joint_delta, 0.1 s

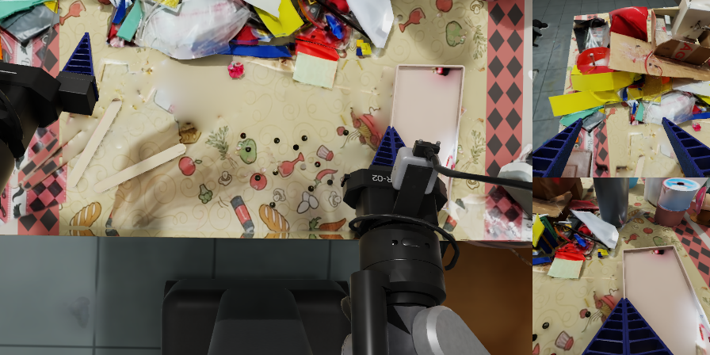R joints 11 -26 38 -125 38 56 -31, 348 -184 38, 84 -8 -53, -9 -100 1, 2. L joints -8 9 7 -137 14 84 92, 437 220 178, 79 -12 -60, -14 -99 1, 103. Camera 302 -2 715, -2 -3 -100, 1 -100 3

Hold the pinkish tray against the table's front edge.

R520454507480483460500498 L505546478500509488454500
